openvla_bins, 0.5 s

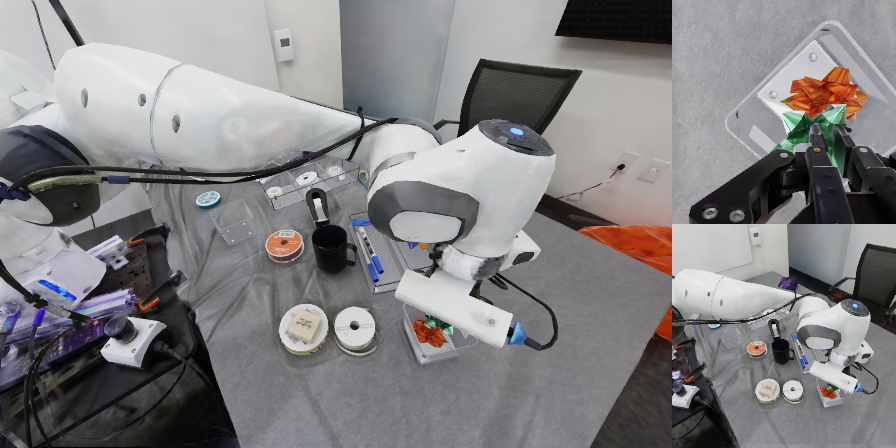R 187 166 482, 5 73 68, -83 -35 44, 13. Camera 536, -6 -74 -67

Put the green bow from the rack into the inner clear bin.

129 136 136 128 128 128 1
